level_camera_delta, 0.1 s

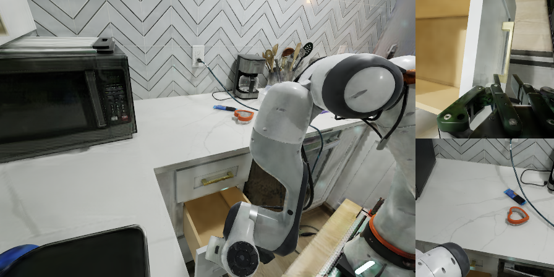R 140 755 395, 11 87 47, 48 37 -79, 25. Camera 477, 3 54 84, 100 -6 0

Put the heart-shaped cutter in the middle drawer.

R515414506490502506519
